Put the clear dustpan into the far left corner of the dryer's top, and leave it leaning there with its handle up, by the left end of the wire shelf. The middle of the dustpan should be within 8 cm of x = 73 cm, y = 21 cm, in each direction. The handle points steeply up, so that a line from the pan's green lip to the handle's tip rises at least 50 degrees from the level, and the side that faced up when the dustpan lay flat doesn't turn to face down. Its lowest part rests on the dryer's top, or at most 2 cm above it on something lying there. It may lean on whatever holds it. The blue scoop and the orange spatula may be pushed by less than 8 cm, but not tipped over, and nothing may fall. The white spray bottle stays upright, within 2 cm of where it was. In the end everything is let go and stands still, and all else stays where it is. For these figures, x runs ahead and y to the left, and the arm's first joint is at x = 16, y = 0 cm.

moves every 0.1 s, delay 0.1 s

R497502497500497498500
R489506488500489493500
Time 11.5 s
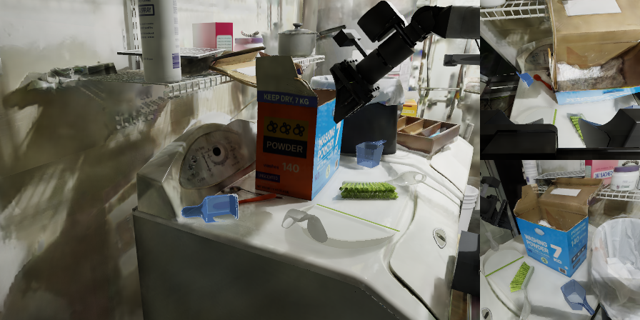C519 R557548463438568539553500585074

R479512475501478486500
R468522458501464478500
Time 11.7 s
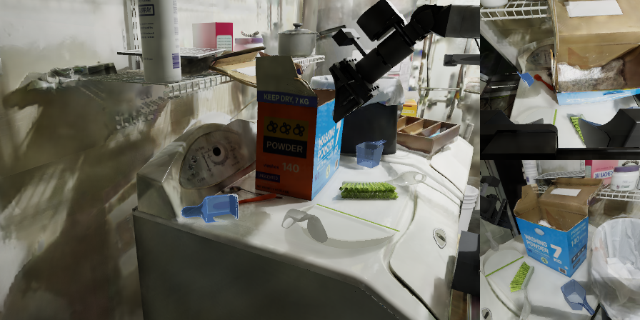C519 R555548462437568537550499587074

R465534442501452471500
R469541431502444467500
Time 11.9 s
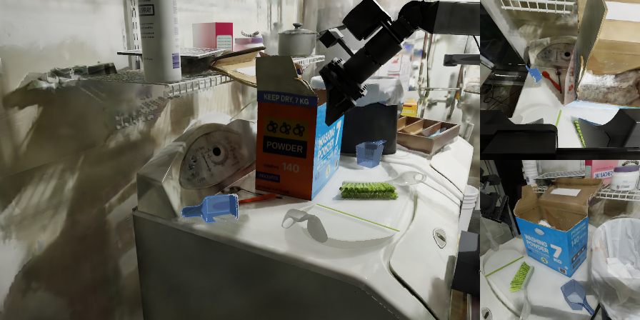C519 R548549455437573527532493594074

R476544423503439465500
R484543419503437466500
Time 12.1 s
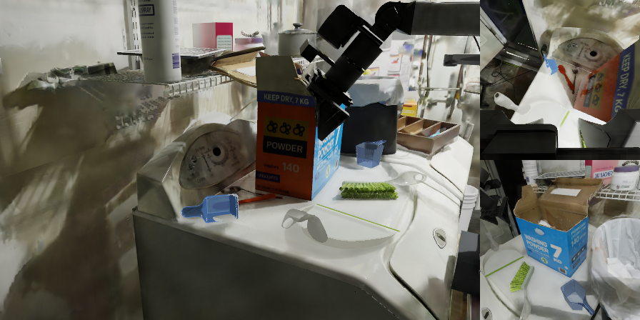C519 R540554444443582511503489599074

R493540421502438469500
R502536430501444473500
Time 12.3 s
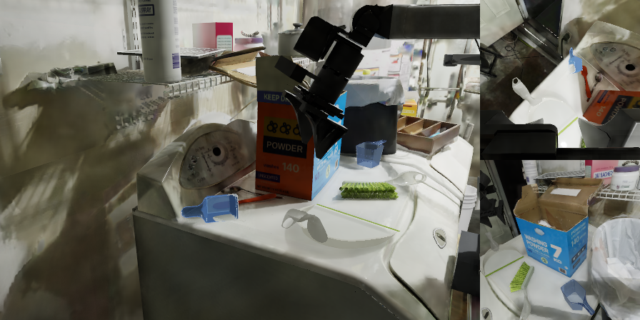C519 R535560430455589496470489595074

R509530444501454477500
R513522463501467483500
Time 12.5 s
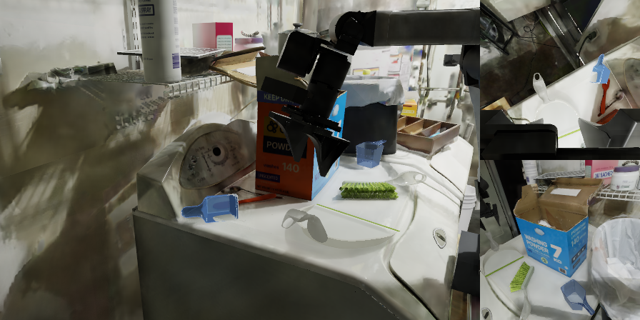C519 R533565419468594486443493582074

R512514482500481488500
R511509495500490492500
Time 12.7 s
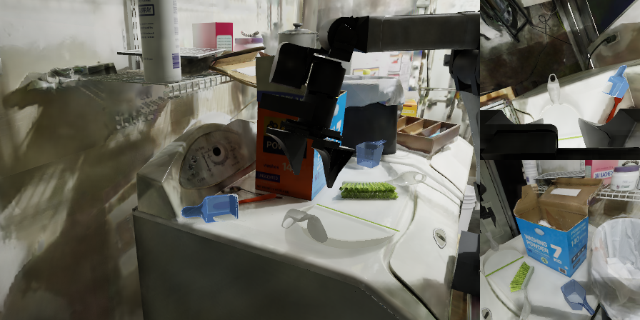C519 R534567412477596482430497572074

R507506500500495494500
R505507501500497495500
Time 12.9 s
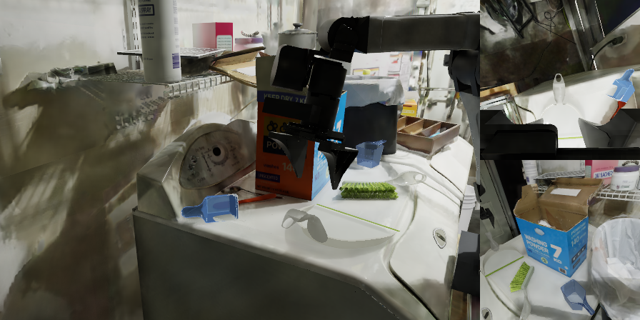C519 R535567411480596482427498568074

R505507501499498495500
R504508500499498495500
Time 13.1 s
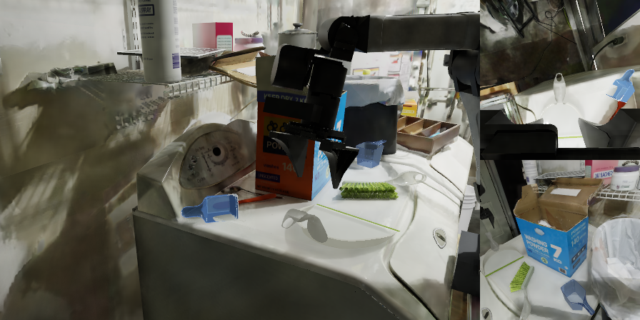C519 R536567411481596482426498568074

R504508500499499496500
R502505501
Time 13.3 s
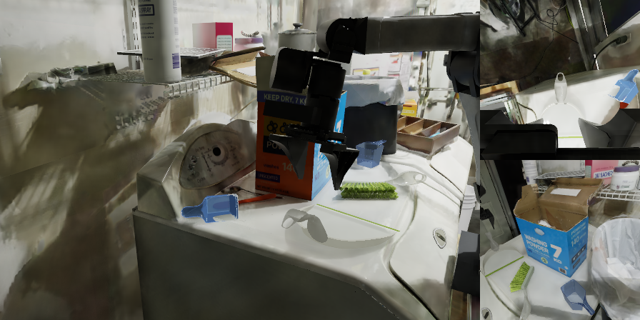C519 R536568411483597481426500567074

R501502501
hold
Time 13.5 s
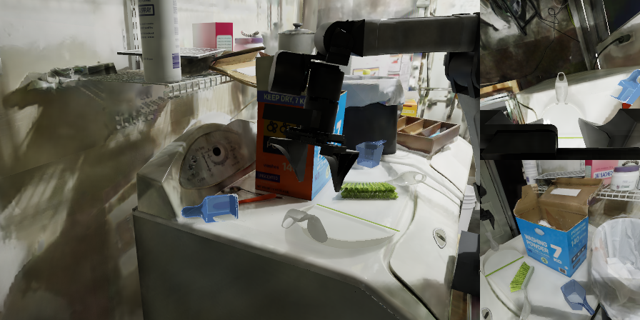C519 R536569411484597481425501567074

hold
hold
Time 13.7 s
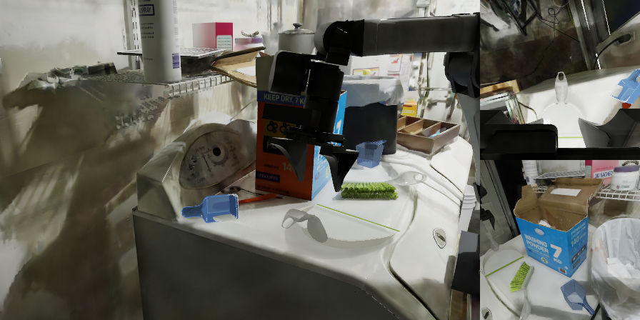C519 R536569411484597481426501567074

hold
R497506496500500500488
R493511492500499500488
R486522485
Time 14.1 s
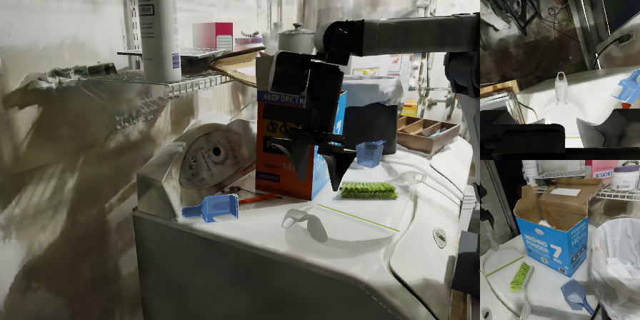C519 R536569411484597481426501567062

R482530480501499499505
R484526481
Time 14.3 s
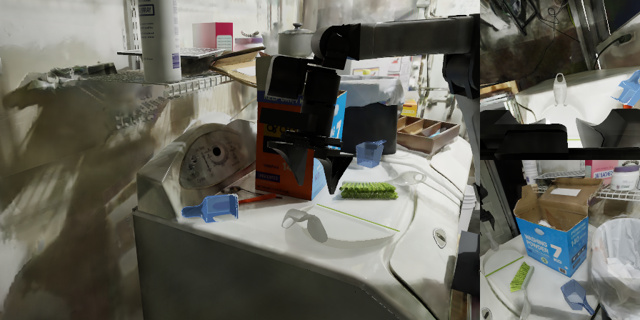C519 R535572410485597481425502566063

R485524482
R487519486
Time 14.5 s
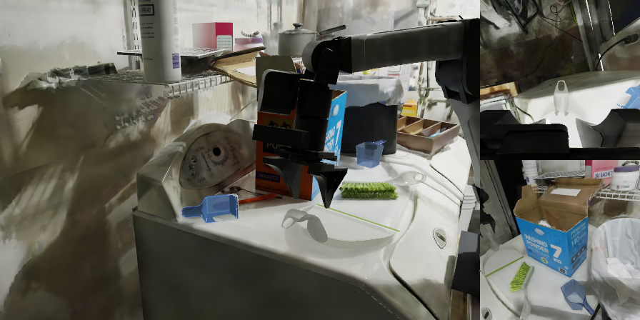C519 R532577407487597480424503565063

R488518489501502503500
R489518489
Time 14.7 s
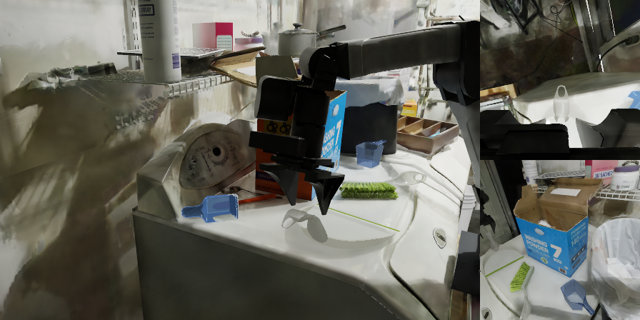C519 R531579406487597480424503565063

R492515491
R492513492
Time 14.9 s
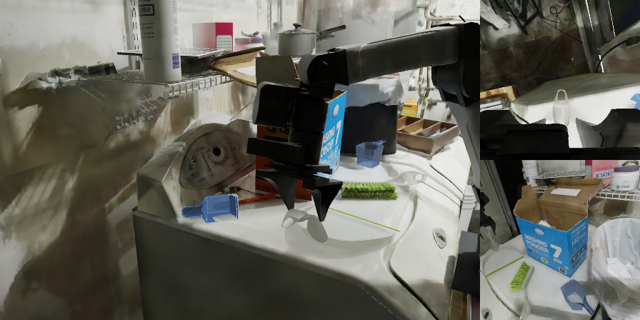C519 R530582404486597480424503565063

R494512494
R495513495
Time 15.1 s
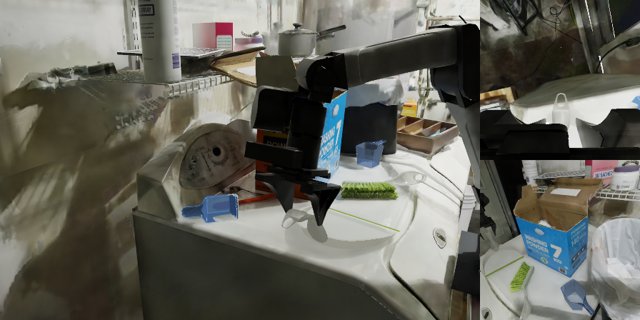C519 R529583404485597480424502565063

R496513495
R496514495
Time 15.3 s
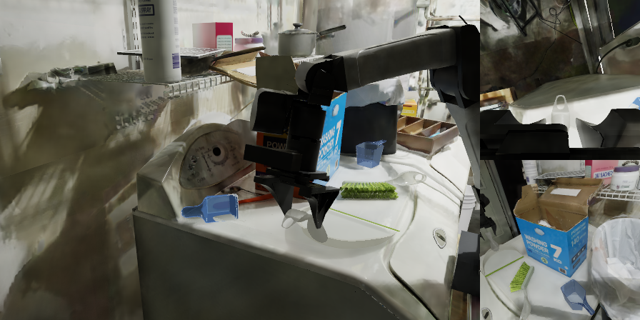C519 R529584403485597480424502565063

R496513494
R497510495
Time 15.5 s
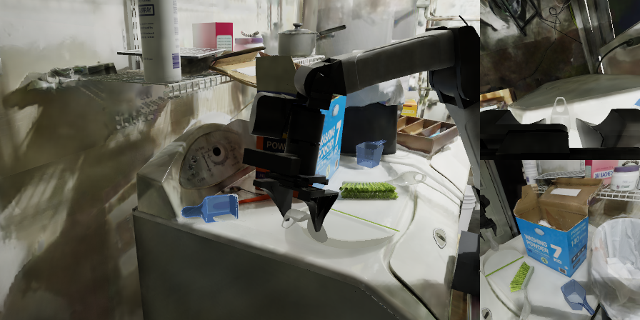C519 R528586403485597479424502565063

R498507496
R498505497
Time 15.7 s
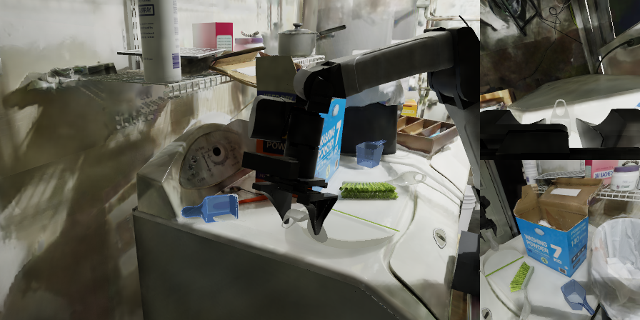C519 R528587403485597479424502565063

R499504497
R499504497
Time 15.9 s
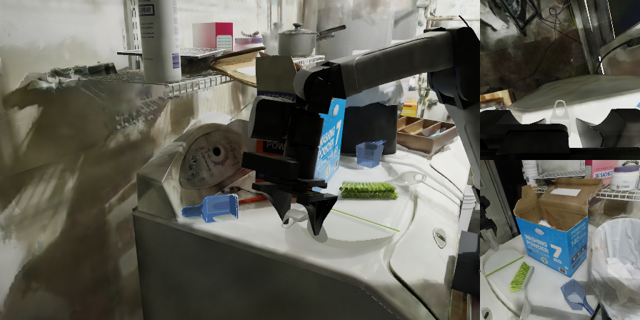C519 R528587403485597480424502565063

R500504497
R500503499
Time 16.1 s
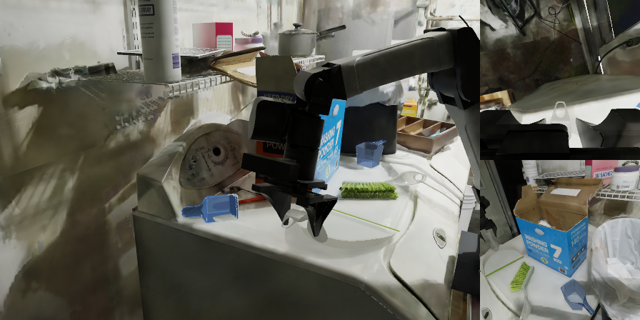C519 R528587402485597480425501566063

hold
hold
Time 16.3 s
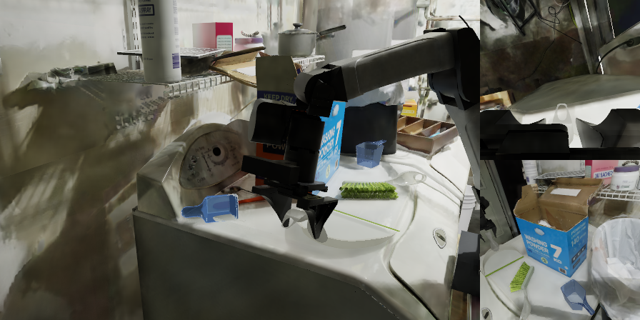C519 R528588401485597481425501566063

hold
hold
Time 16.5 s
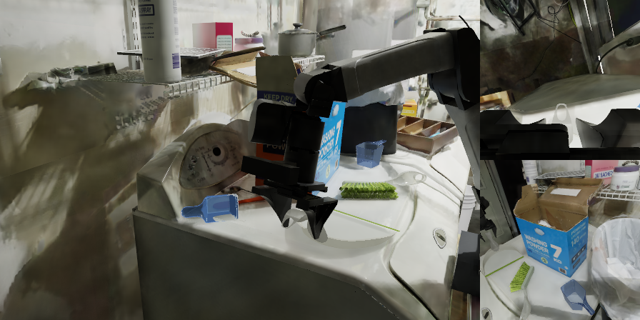C519 R528588402485597481425501566063

hold
R500500500500500499460
R500500500500500499460
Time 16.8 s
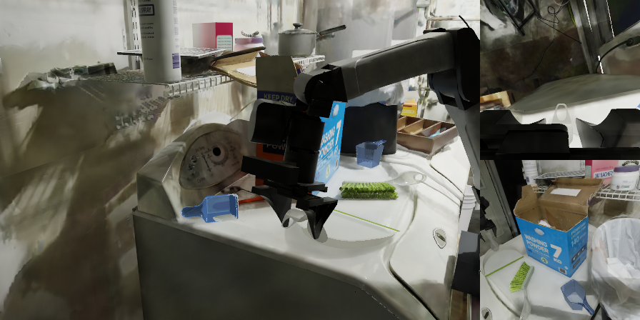C519 R528588402485597481425501566056

R500499500500500499460
R500497500500500500471
